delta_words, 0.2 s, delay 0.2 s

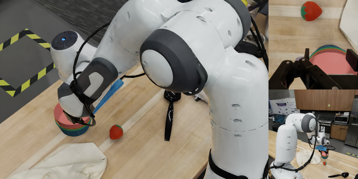R -138 1057 810, 10 99 9, -64 13 -76, 69. Camera 1157, 0 76 65, 100 0 0

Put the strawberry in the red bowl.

R right 80 down 16 near 12 tipnear 5 ccw 1 tipleft 5 open 1
